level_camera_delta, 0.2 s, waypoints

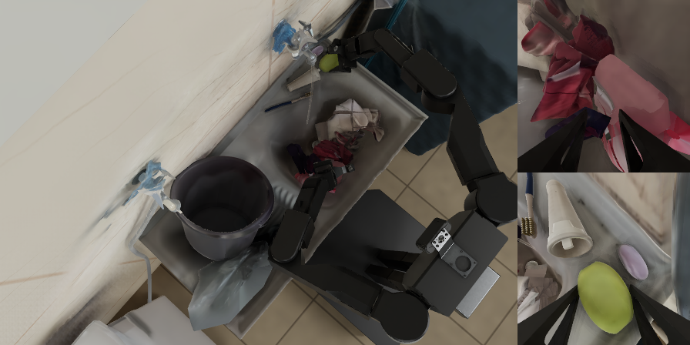R 260 1386 660, -61 80 2, -12 -11 99, 72. L 246 1506 272, 14 92 37, 30 32 -90, 46. Camera 1615, -1 99 17, 100 1 0

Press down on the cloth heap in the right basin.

R500500500500500500473 L498516496498499501499
